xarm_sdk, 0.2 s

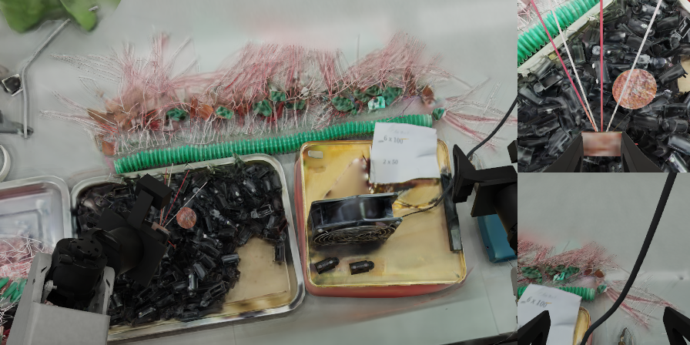R 441 -265 171, 92 -3 -38, -3 -100 1, 89. L 423 220 90, 37 -39 -84, -69 -73 4, 28. Camera 169 112 1022, 33 -6 -94, -17 -98 0
right.set_servo_cartesian([441.4, -265.3, 171.3, 178.2, -67.7, 0.1])
right.set_gripper_position(844)
left.set_servo_cartesian([422.6, 220.4, 90.2, 177.6, -32.4, -42.0])
left.set_gripper_position(268)

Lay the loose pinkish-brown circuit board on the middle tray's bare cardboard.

right.set_servo_cartesian([442.4, -265.2, 173.5, 178.1, -67.7, 0.1])
right.set_gripper_position(843)
left.set_servo_cartesian([404.8, 198.5, 88.6, 177.1, -31.6, -40.7])
left.set_gripper_position(168)
